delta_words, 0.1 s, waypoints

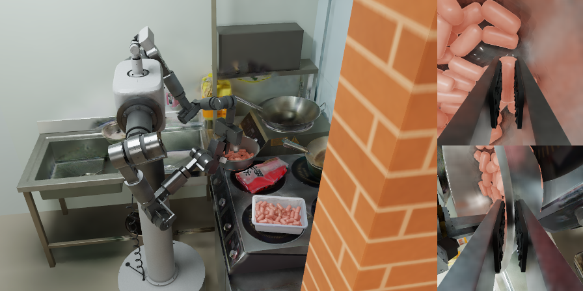R 28 1226 1666, 42 61 67, -33 79 -52, 8. L 39 1272 1801, -9 100 -1, -68 -6 73, 8. Camera 1328, 0 56 83, 100 0 0

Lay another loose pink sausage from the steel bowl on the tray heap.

R tipaway 0 close 4 L right 10 up 50 tipaway 2 ccw 30 tipright 2 close 2
